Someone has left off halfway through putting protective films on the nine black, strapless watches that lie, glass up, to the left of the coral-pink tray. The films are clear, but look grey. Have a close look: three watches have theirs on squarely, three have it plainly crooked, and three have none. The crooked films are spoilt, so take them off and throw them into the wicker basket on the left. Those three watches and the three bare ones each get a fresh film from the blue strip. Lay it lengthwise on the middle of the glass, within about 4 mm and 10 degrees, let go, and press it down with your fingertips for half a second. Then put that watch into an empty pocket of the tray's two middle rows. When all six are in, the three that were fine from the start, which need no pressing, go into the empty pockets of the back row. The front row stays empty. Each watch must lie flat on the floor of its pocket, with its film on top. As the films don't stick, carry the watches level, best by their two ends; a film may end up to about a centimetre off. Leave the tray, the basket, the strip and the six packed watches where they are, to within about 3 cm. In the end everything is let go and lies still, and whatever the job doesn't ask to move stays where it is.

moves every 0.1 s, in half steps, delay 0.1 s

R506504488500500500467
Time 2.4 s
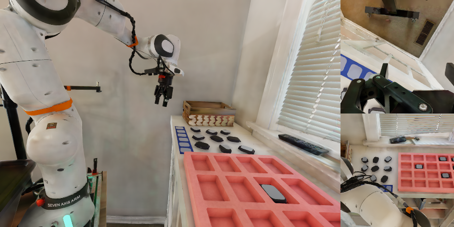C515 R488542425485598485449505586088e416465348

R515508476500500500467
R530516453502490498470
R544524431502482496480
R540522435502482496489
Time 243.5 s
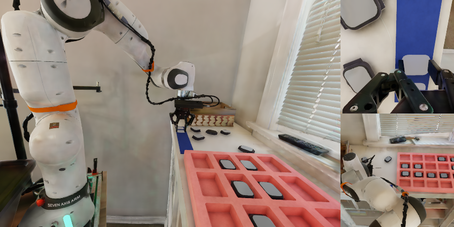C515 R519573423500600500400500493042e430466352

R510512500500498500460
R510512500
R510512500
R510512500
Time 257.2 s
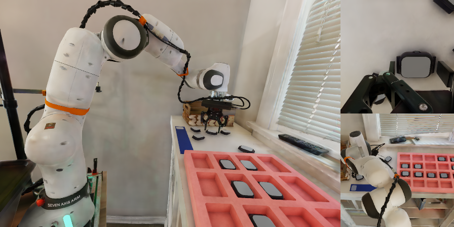C515 R562571423500600500410500544067e458479366

hold
R498502498500500502488
R498504498500500502488
R498508498500500502491
R498512500
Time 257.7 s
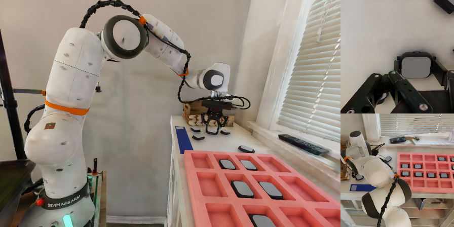C515 R562571423500600500410500544055e458479366

R498512500
R498512500
R498510500500500502460
R498510500500500502460
R500512500500500502460
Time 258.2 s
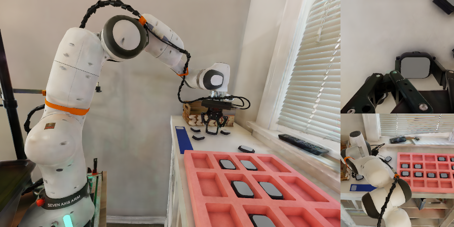C515 R562571423500600500410500543052e458479365

R500512500500500502460
R500512500500500502460
R500512500
R500512500
R500512500
R500512500
R500512500
R500512500
R500512500
R500512500
R500512500
R500512500
R500512500
R500512500
R500498500
R500484500
R500454498
R500424496
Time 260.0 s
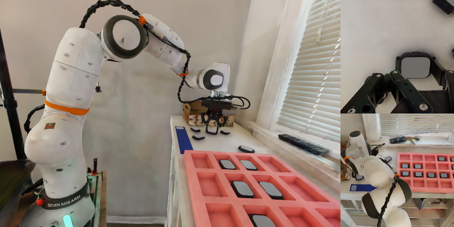C515 R562571423500600500410500544052e458478365

R505414472500506500490
R504414448500510498490
R502426434500512498490
R501448420500516500490
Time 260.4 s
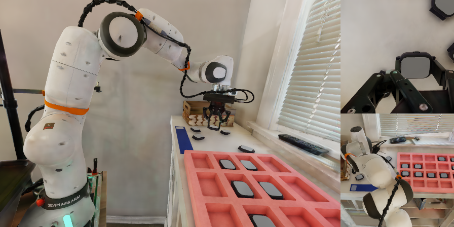C515 R563561417499600500412500547052e457477363

R499466410500518500490
R495480404500520500490
R490486428502516500490
R488486428502516500490
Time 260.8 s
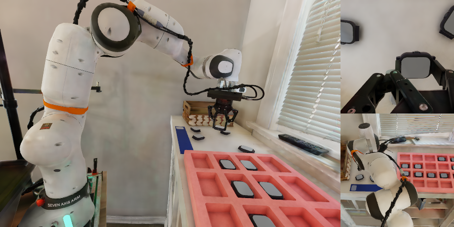C515 R565559405499600499415500553052e455475359

R488486428502518498490
R491484418502520498490
R492484436504516496490
R494484432504516496490
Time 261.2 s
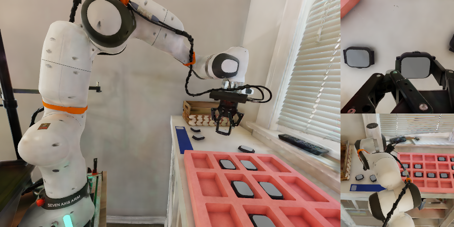C515 R565559391497600498421499561052e453474356

R494484428504518496490
R497484420504520494490
R498486438504516494490
R498486434504516494490
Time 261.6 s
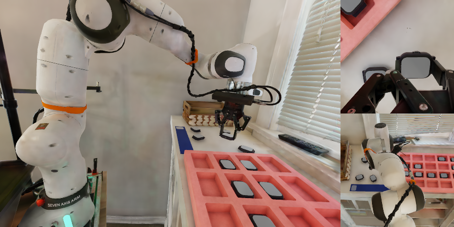C515 R565559379497600498427499568052e451472353

R498486432504518494490
R501486420504520494490
R500484438504516494490
R502484434504516494490
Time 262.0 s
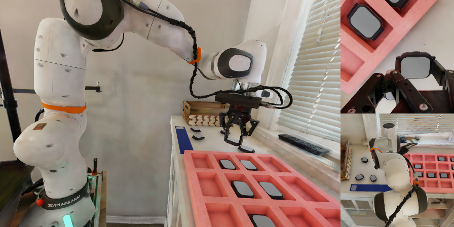C515 R566559367497600498433500574052e450472350

R502484432504516494490
R502484422504520494490
R502484440504516494490
R502484438504516494490
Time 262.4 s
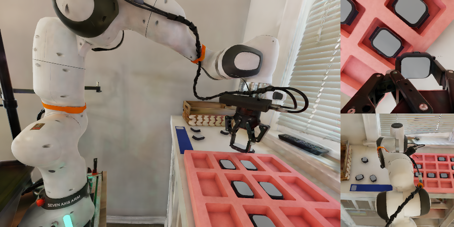C515 R566559355497600498439500579052e450471348

R504486434504518492490
R504486424504520492490
R504486440506516494490
R504484438506516494490
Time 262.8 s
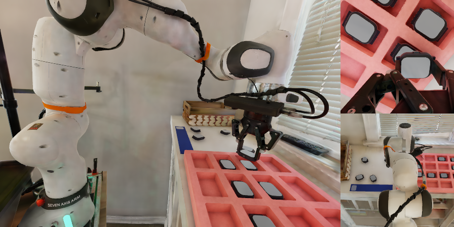C515 R567559345497600497445500584052e450471346

R504484436506516494490
R506484426506520494490
R508486444506516494490
R512486440506516494490
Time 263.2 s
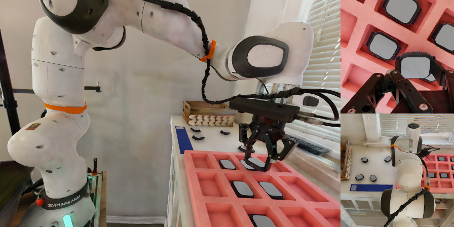C515 R566559331497600498454501589052e450471344

R516486438504516494490
R518486427504520494490
R522486441504516494490
R524486437504516494490
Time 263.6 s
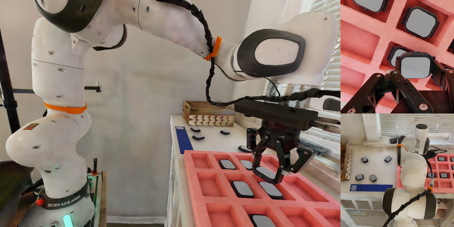C515 R566559320497600498461501592052e450471342

R528488433504518494490
R528488423504520494490
R528488439504516494490
R528490443504518494490
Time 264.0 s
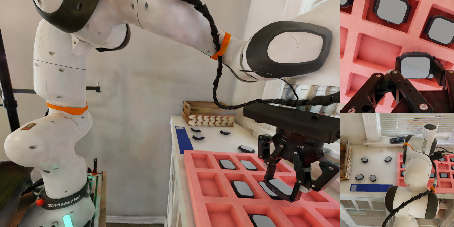C515 R566559308497600498469501595052e452472340

R528490451504518496490
R527490455504518496490
R525490467502514496490
R523494475502516496490
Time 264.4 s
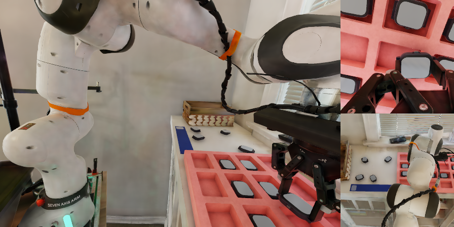C515 R567560301498600499476501597052e455473338

R521496481502518496490
R520496485504518496490
R520496485504516496490
R522496487502518494490
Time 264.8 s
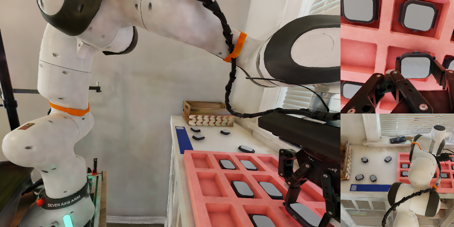C515 R567562297497600499485501599052e457474338

R522498491502522494490
R522498495502522494490
R522498499502520494490
R522498499502518494490
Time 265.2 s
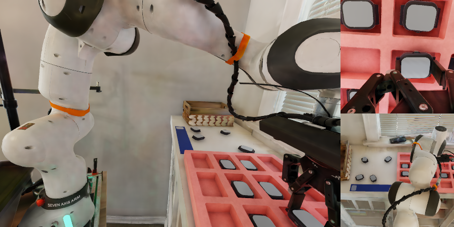C515 R567563295497600499493501600052e458475337

R522494501502512494490
R522490503502508492490
R522490503502504494490
R522490503502504494490
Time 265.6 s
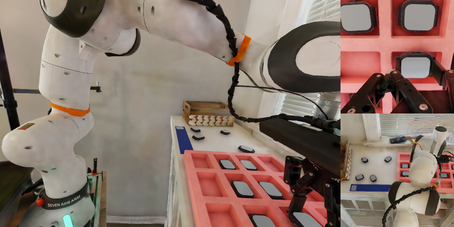C515 R567564295496600499498501600052e458475337

R522490503502502494490
R518490501500502494490
R514492502
R508494504
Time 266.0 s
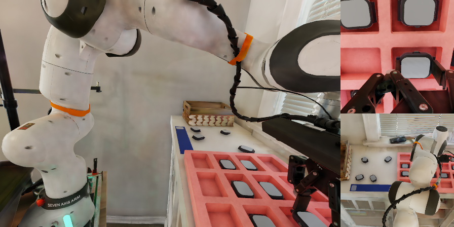C515 R569563295499600500500500600052e459476337

R504498504
hold
hold
hold
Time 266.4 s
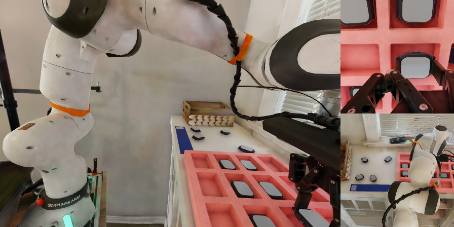C515 R570563295500600500500500600052e459476338

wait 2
R498502500
R498506498
R498512498
R498518498
R496520500
R494522502
R492522502
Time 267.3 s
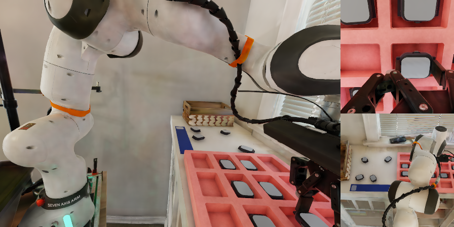C515 R571564295499600499500501600052e460476338

R490520504
R490516504
R490512504
R490508504
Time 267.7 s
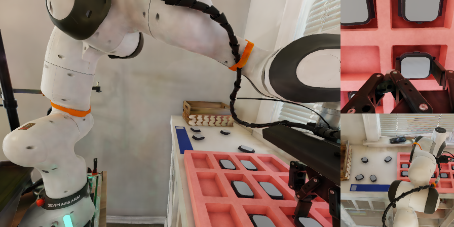C515 R571567295499600499500501600052e460476338

R492506504
R492506506502498500514
R492504506
R492504504
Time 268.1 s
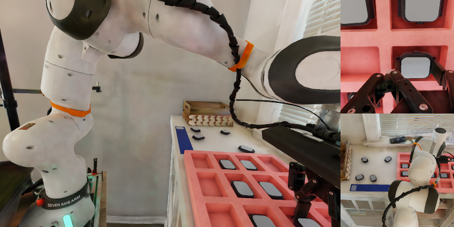C515 R571567295499600499500501600055e460476338

R492502502502498500496
R492502500
R492502500
R494500500
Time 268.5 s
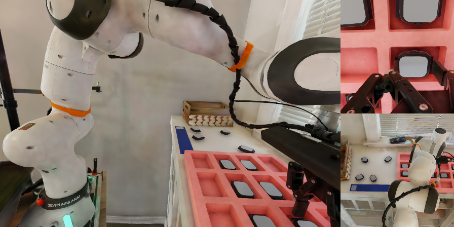C515 R570568295499600500500500600054e460476338

R494498502
R496496502
R498496502
R500496502
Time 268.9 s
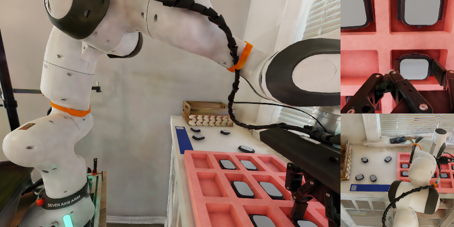C515 R569568295499600500500500600054e460476338

R502496502
R502498502
hold
hold
hold
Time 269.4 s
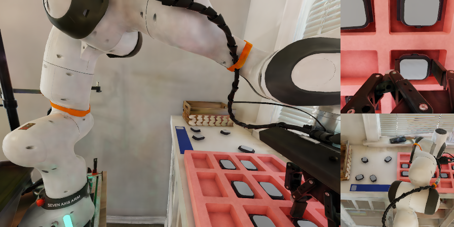C515 R569568295499600500499500600054e459476338

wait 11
R502490500
R502482500
R500470500
R498460500
R499450516
